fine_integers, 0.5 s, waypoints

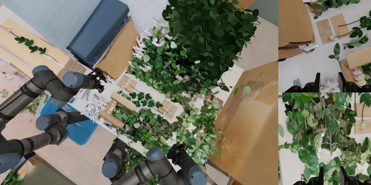R 389 -598 321, 5 3 -100, 100 -3 5, 30. L 474 62 331, 15 -5 -99, -32 -95 0, 34. Camera 485 -245 1186, 10 6 -99, 54 -84 0
38872,-59821,32055,22432,21773,944,3003,47429,6211,33091,30670,-5031,2430,3399

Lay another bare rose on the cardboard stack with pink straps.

38875,-59792,32110,22434,21774,926,3061,52536,-13289,28498,27535,-12965,2849,3422
